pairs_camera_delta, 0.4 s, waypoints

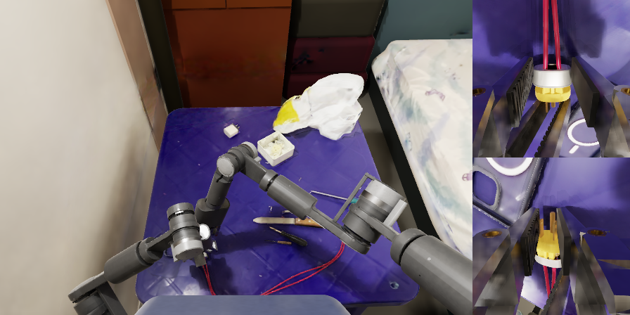R -112 263 978, -27 73 63, 90 -4 44, 15. L -101 297 955, 5 54 84, -96 27 -12, 34. Camera 957, -3 -62 -79

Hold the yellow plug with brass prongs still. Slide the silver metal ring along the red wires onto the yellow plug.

R: position x=-1 y=+6 z=-3 rotation rx=-0.6 ry=-0.2 rz=-0.2 grip=-15 | L: position x=-3 y=-4 z=+4 rotation rx=+0.7 ry=-0.4 rz=+0.0 grip=-34
